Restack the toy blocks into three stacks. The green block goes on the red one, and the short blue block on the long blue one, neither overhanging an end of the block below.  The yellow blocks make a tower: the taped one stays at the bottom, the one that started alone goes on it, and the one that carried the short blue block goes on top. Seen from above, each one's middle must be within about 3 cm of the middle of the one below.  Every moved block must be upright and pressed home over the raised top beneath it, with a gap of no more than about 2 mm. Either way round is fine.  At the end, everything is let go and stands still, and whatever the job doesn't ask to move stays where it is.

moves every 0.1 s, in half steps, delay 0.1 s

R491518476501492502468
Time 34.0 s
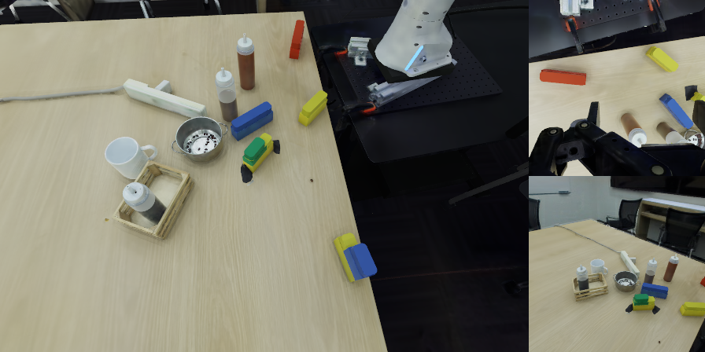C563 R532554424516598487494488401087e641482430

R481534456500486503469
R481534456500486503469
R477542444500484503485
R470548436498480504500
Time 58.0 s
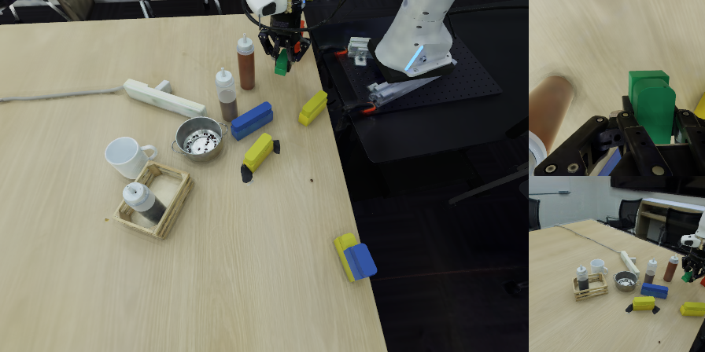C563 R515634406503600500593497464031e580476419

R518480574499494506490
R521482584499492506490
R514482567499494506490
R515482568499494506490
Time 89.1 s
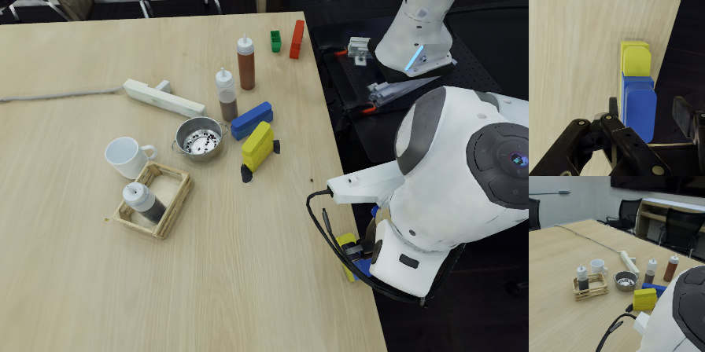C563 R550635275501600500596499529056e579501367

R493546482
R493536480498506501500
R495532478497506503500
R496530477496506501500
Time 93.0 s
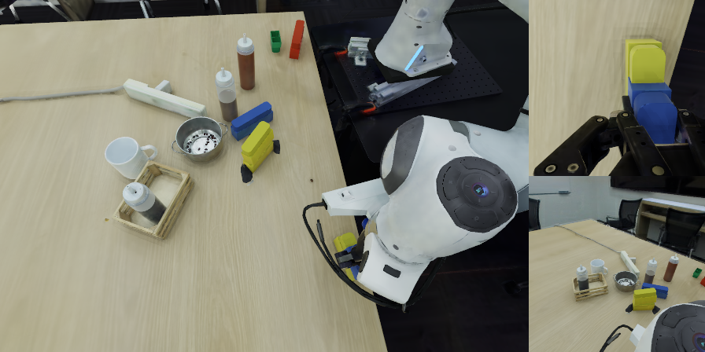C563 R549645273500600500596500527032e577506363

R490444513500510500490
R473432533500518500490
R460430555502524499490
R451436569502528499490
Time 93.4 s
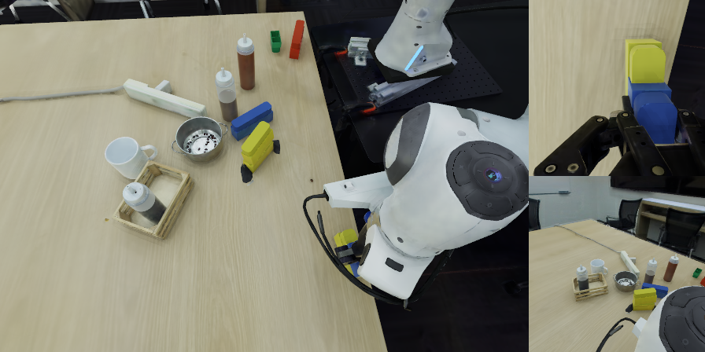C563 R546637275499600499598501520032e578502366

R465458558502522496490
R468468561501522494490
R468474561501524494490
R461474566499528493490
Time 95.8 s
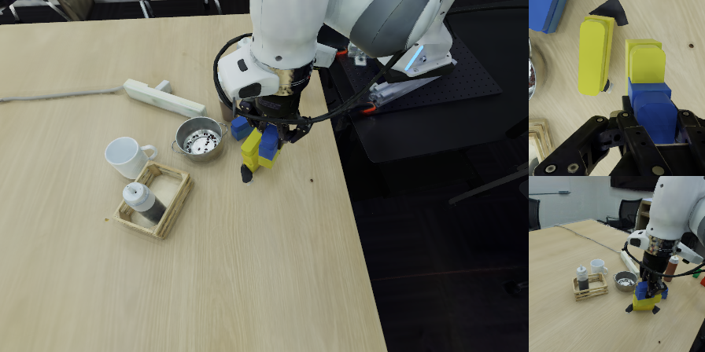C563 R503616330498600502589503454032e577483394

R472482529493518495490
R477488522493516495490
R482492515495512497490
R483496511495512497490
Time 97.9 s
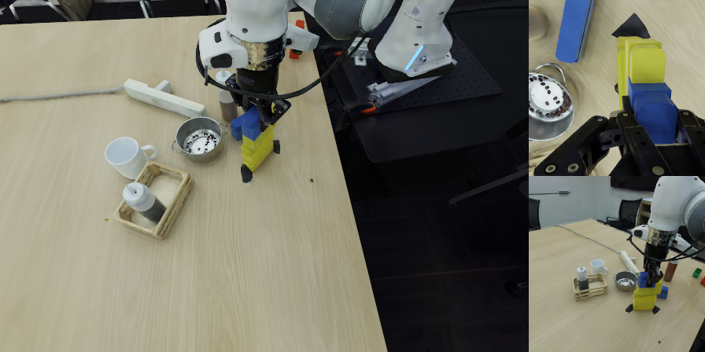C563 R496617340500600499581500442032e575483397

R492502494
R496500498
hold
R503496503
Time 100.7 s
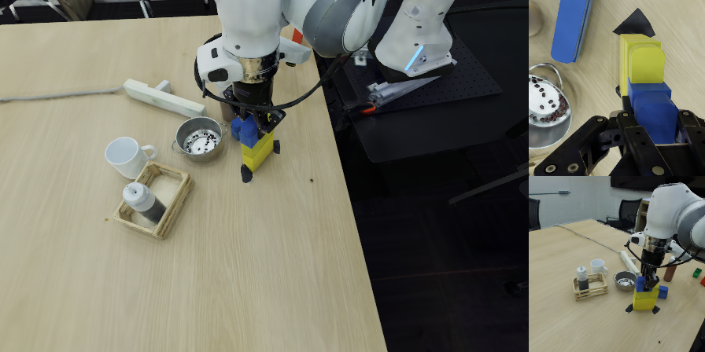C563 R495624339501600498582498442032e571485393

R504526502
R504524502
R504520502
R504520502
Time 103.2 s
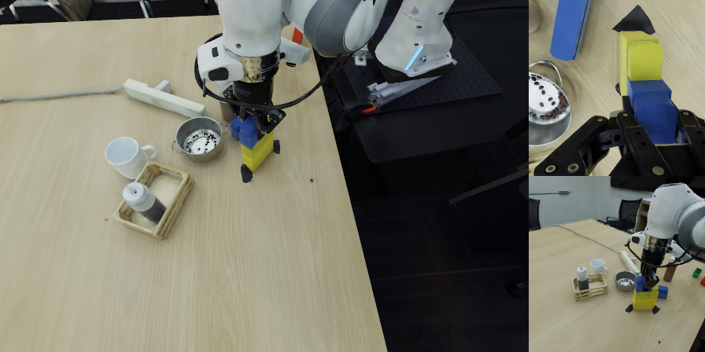C563 R495622339500600497582498442032e572485394

R501462504
R502468506
R504472507
R501474507
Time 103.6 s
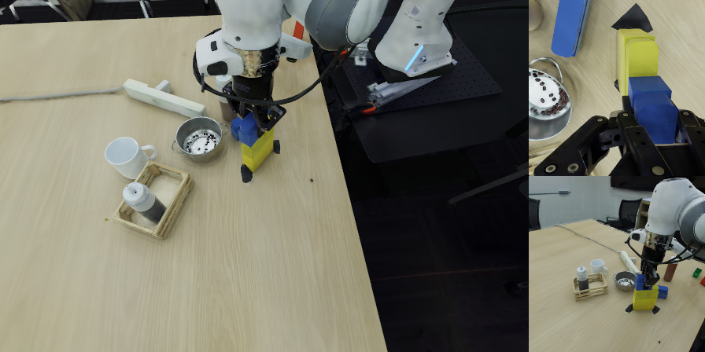C563 R495620338500600496582498442032e573484395

R498480507
R497488505
R498498504
R500504500
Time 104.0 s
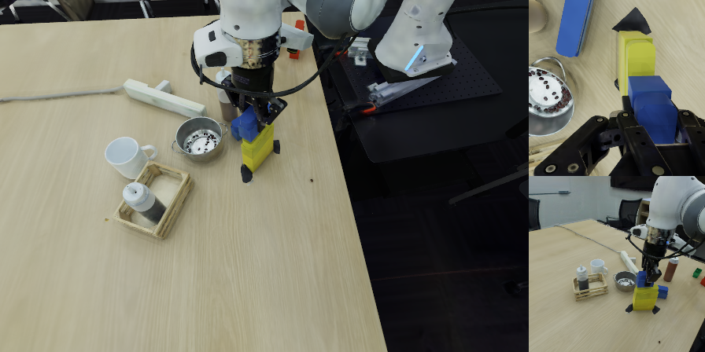C563 R495617339500600497582498443032e574483397

R502506499
R500506497
R500506497
R500506497
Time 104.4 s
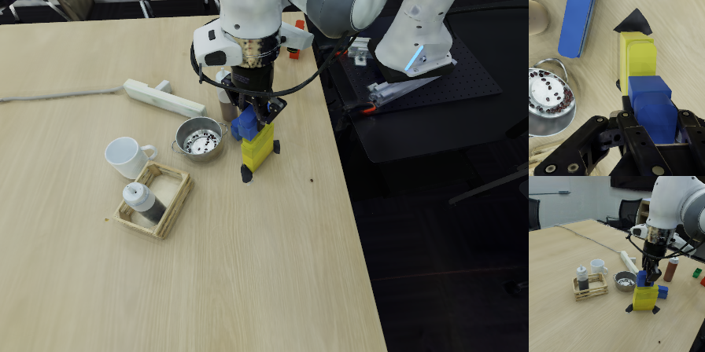C563 R495617340500600497582498442032e574483397

R500506497
R499506498
R500506500
R498506501
R498506501
R498506501
R497504500
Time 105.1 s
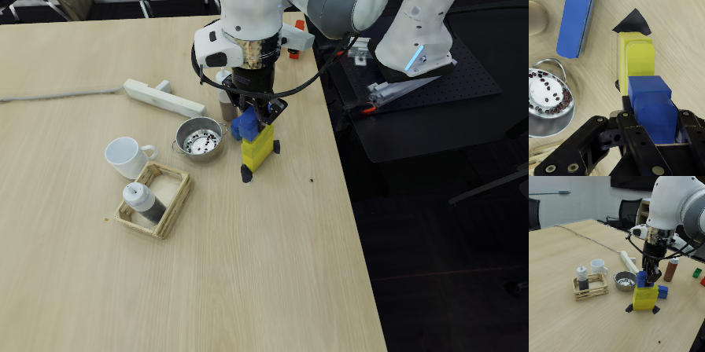C563 R495617340500600498582498442032e574483397

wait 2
R497500497
R497498497
R499482514500506503490
R501466533500510503490
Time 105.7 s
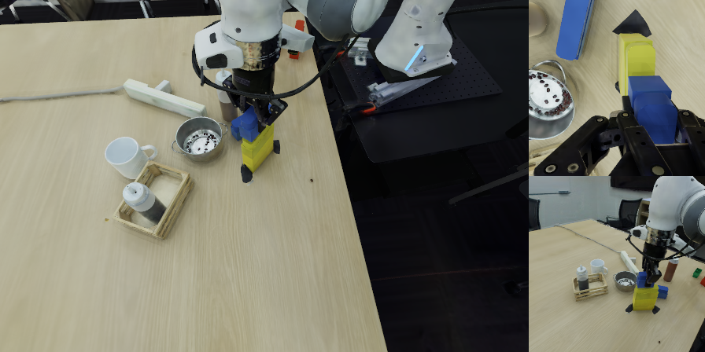C563 R495618340500600498581499442032e574483397

R504468561498514501490
R515470584498518501490
R526476596499518498490
R534488602497518500490
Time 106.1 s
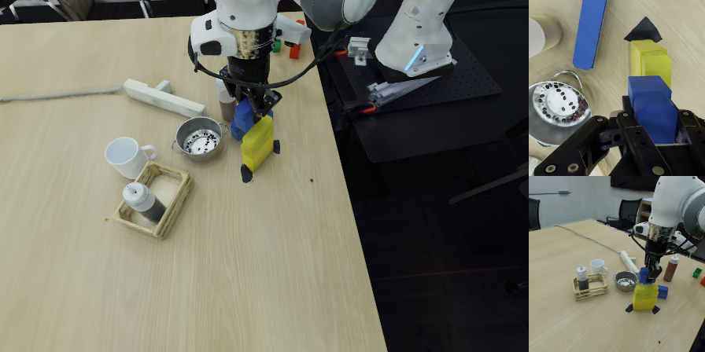C563 R493616348500600499576500435032e575482400

R534496602497518500490
R531502596496518501490
R530518589497518503490
R528530583497518503490
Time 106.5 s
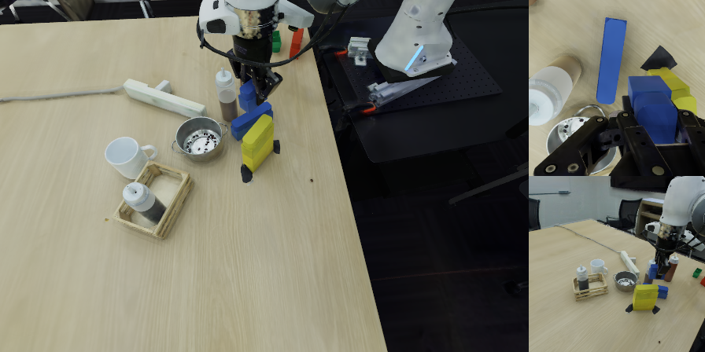C563 R495619362500600500570499429032e577480404

R528534571497518503490
R525544555496518501490
R520548536496516501490
R515552524496516501490
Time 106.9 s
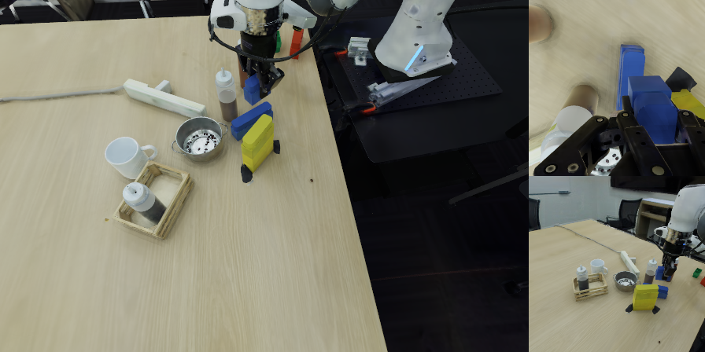C563 R498625372499600500565500424032e576480405

R510542512496512498490
R507540505496510498490
R503536500496508498490
R500532497494506499490
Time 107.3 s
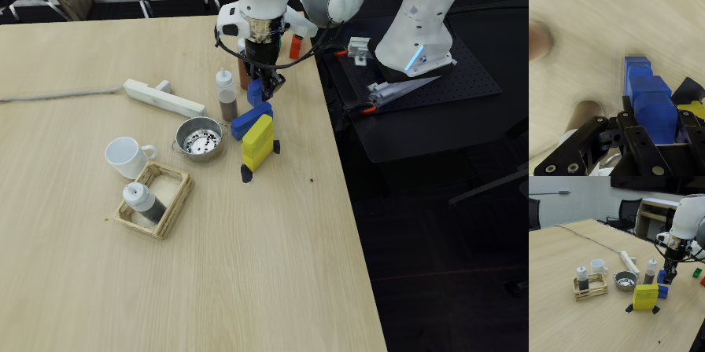C563 R499631374500600500562501421032e573481403

R502530496494504499490
R500526497494504499490
R500524497
R497522497
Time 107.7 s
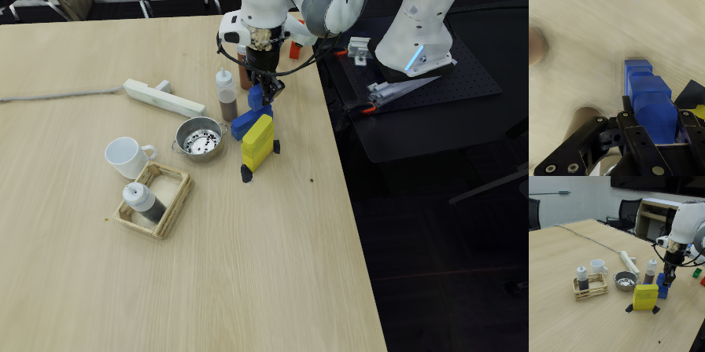C563 R499635374499600500560501420032e571483401

R497522497
R497518497
R496512495
R496506495
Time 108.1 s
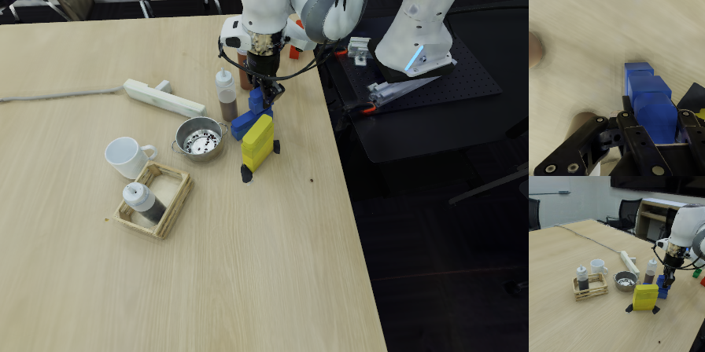C563 R500638374500600500559501419032e569484400

R496502495
R493502495
R495502497
R495502497
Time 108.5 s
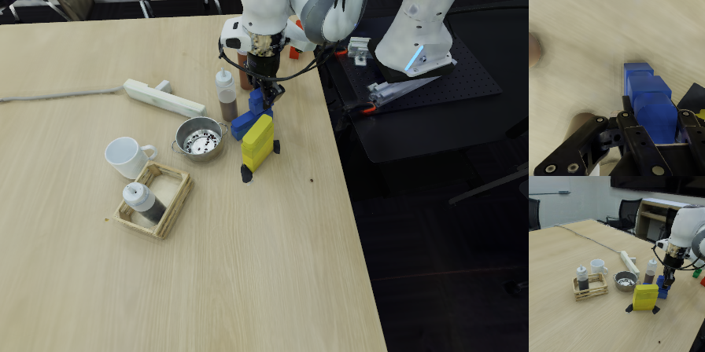C563 R499638374500600499559500419032e569484400

R497502500
hold
hold
hold
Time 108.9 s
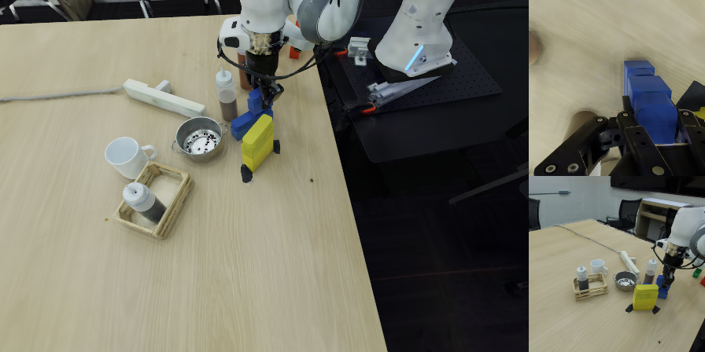C563 R499638374500600498560499420032e568484400

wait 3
R500502497
R500504497500500503490
R500508497
R502510499
R504512499
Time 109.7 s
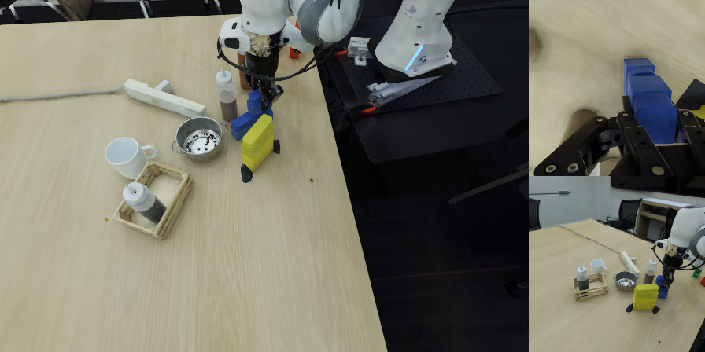C563 R499639373499600498560499420032e568485400

R504514502
R504516502
R504516502
R504518502
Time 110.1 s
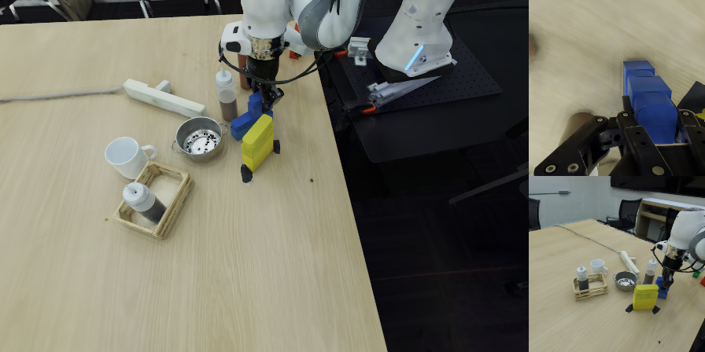C563 R499641373498600498560499420032e567486399

R503518503
R503520503
R503520503
R503520503
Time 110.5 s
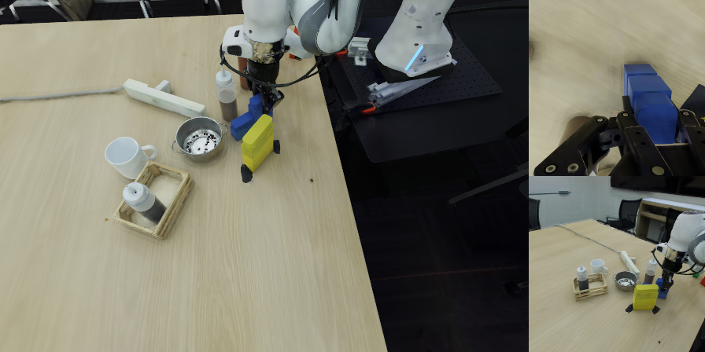C563 R499643373498600498560499420032e565487398

R503520503
R503518503
R503516503
R504516502
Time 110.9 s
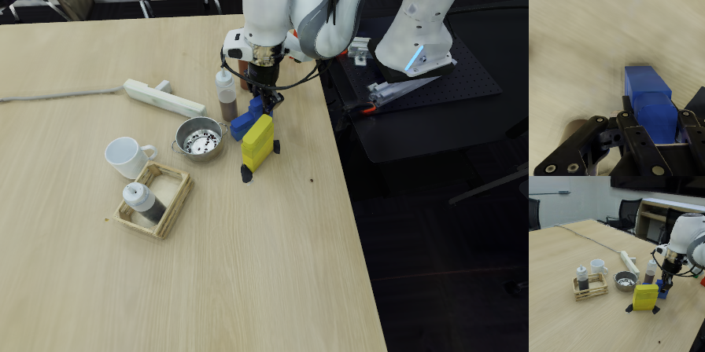C563 R499644373498600497560499420032e564488397

R504516502
R504516502
R505516503
R505516503
R505516503
R505516503
R505516503
R505516503
R505516503
R505516503
R505516503
R505516503
R503508500502500499514
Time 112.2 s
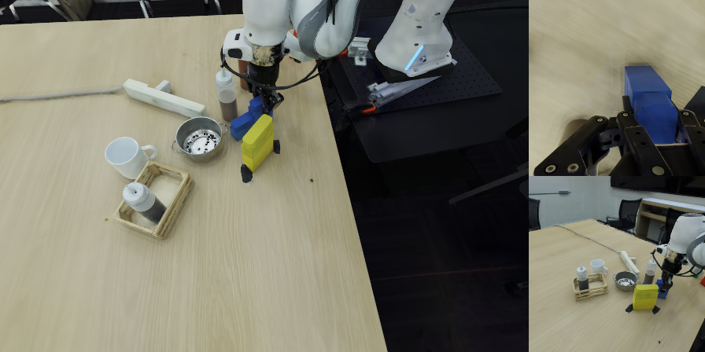C563 R499644373498600497559499420032e564488397

R500500500502500499514
R500500500502500499514
R500500500502500499509
R500468497
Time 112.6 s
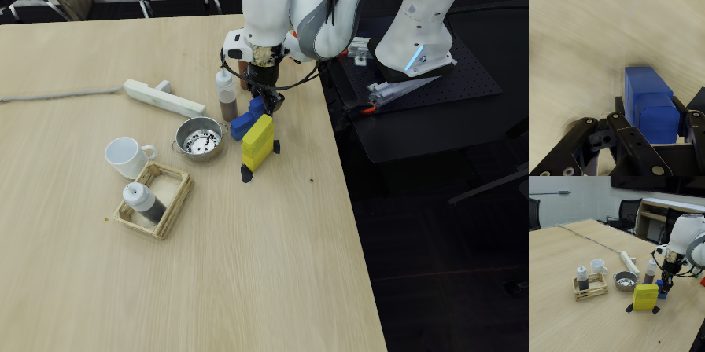C563 R499645373498600497559499420045e564488397

R500436497
R503390500505504493540
R510348502507508486540
R515318503509514479540
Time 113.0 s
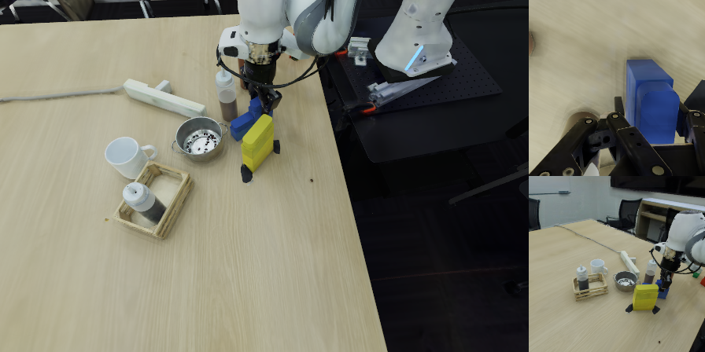C563 R497638372501600499559499419059e568485399

R519350505506512485527
R522352510509516482515
R526368541512518480500
R527368563517520473500
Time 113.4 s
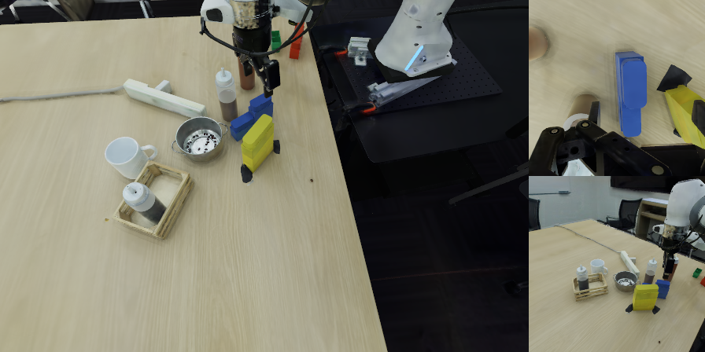C563 R498617372511599500554494416086e577479407

R522402589516518476500
R520438605516518479500
R522470617515516480500
R523486593513512487500
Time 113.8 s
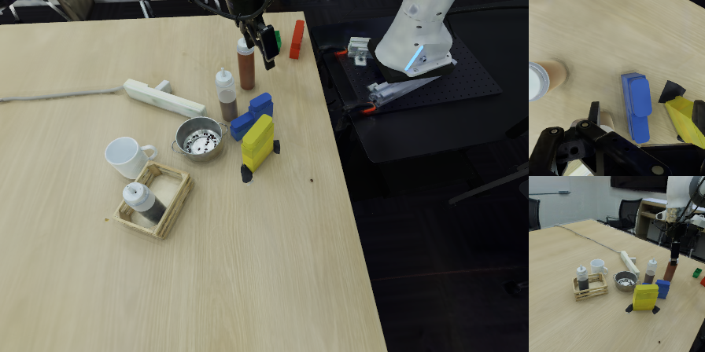C563 R500607383523597503546492411087e580477412

R523496590513510487500
R525506592513508484500
R528516602513508481500
R522516586513506484500
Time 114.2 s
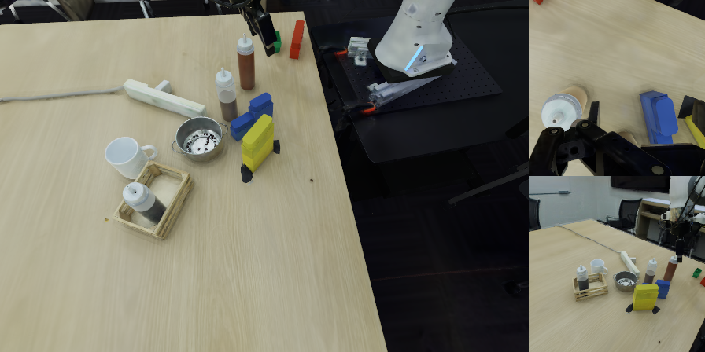C563 R501608393530595504540492409087e578477414

R520520590513506484500
R521520594514506483500
R522522604515508480500
R515512587513506484500
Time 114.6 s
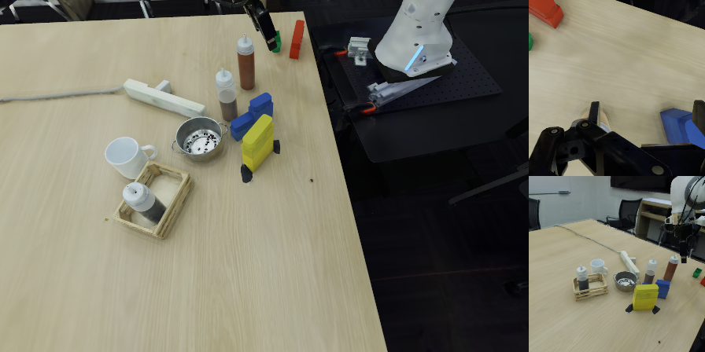C563 R504613404537593505534492406087e575479413

R513512591513506481500
R515512592513506481500
R515516602513508478500
R511512585514506483500
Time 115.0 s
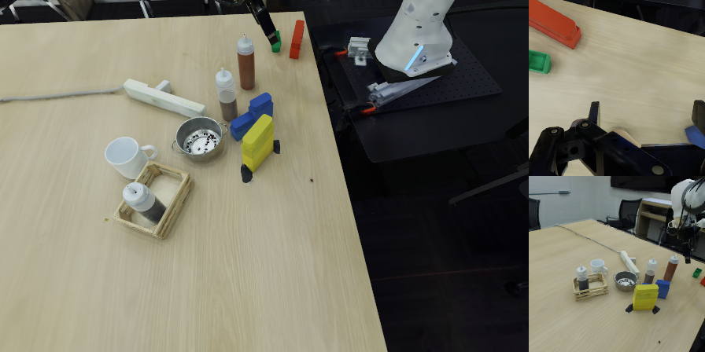C563 R505617415544590506529492405087e570481413

R512514589513506481500
R513514591515506480500
R517516601515508477500
R514508585513506481500
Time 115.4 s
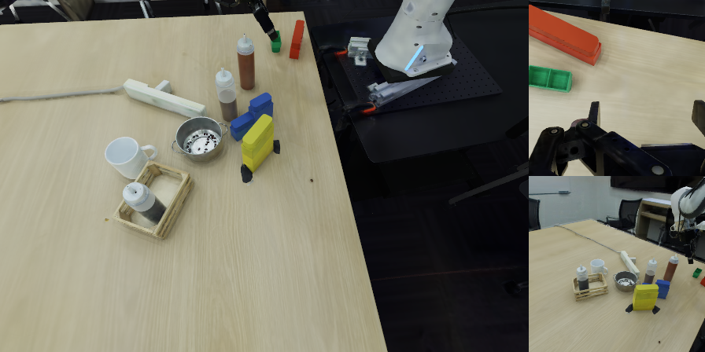C563 R507621426551586506524493403087e563484412

R512510589513506481500
R513512591512506480500
R515516599512508477500
R514510582510506481500
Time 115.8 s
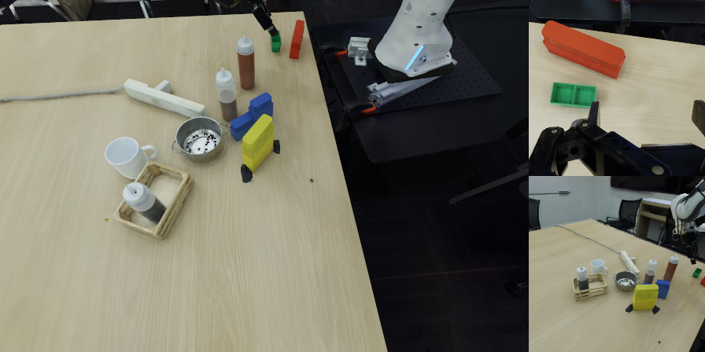C563 R508626437557582506519494402087e556489412

R512518583512506480500
R512520576512506480500
R512520573512506480500
R509512558510506484500
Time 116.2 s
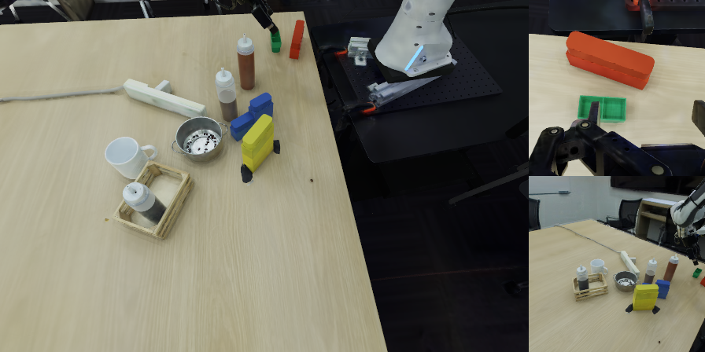C563 R510631447564577507515496401087e549495413

R509512548508504485500
R506510539508504488500
R506506532507504489500e478524511
R506504526505506491500e481520511
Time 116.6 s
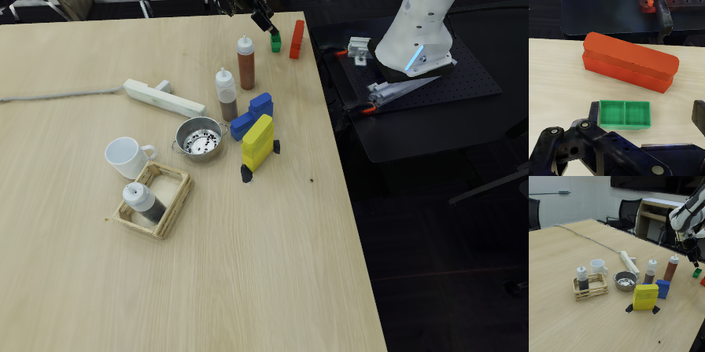C563 R510636452567574508514498401087e543500413

R506500523505506491500
R505494519504504492500
R503494513505504493500
R503494510503502495500
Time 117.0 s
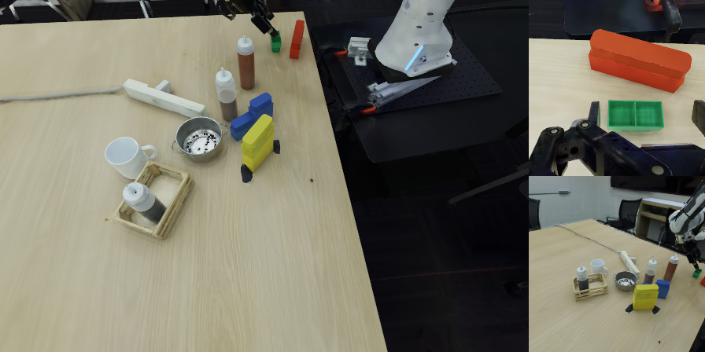C563 R511639454569572508513499401087e541503414

R504496507503502495500
R505498509
R503496510
R502492509
